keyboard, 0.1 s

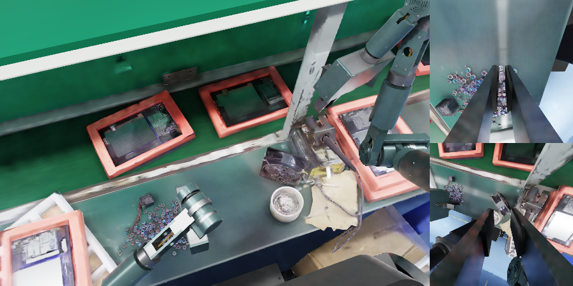R 251 613 464, -28 96 1, 79 23 56, 20. L -58 896 248, -2 100 2, 28 3 -96, 7. Camera 950, 0 86 50, 100 0 0

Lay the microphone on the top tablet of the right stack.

R> a25 r5 s6 k3 e3 j4 x2 L> d2 r4 w5 q5 l4 x3
